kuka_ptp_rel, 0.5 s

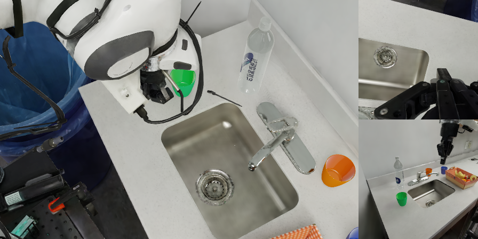R joints 3 -19 0 -137 9 117 -2, 436 57 334, -1 14 -99, -3 99 14, 2. Camera 204 -349 1041, 30 39 -87, 79 -61 0

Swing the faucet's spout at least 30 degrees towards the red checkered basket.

PTP_REL {A1 -1.55, A2 6.30, A3 -2.31, A4 2.29, A5 -1.81, A6 6.33, A7 -6.09}
GRIP(0.0)
